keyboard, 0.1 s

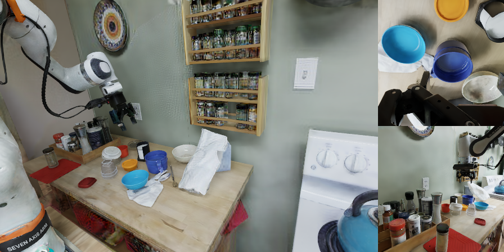R -304 310 866, 29 95 -9, 27 1 96, 87. Camera 532, -3 35 94, 100 8 0

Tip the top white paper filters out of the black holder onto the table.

> a1 f11 w15 k1 e4 l2
